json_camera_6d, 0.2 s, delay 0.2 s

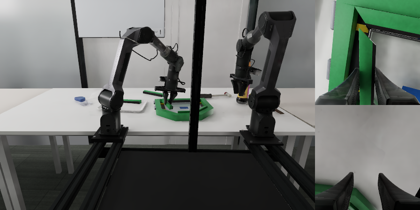R 404 -63 1014, 0 95 31, 18 31 -93, 37. L 56 -17 1090, -15 91 38, 96 4 28, 22. Camera 386, -1 -95 -32
{"right": {"position": [0.404, -0.063, 1.014], "rotation": [0.984, -0.057, 0.169, 0.178, 0.309, -0.934], "gripper": 0.037}, "left": {"position": [0.056, -0.017, 1.090], "rotation": [-0.237, -0.412, 0.880, 0.959, 0.045, 0.279], "gripper": 0.022}}

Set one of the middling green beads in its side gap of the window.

{"right": {"position": [0.404, -0.063, 1.014], "rotation": [0.984, -0.056, 0.169, 0.178, 0.309, -0.934], "gripper": 0.038}, "left": {"position": [0.045, -0.011, 1.093], "rotation": [-0.186, -0.399, 0.898, 0.965, 0.096, 0.243], "gripper": 0.009}}
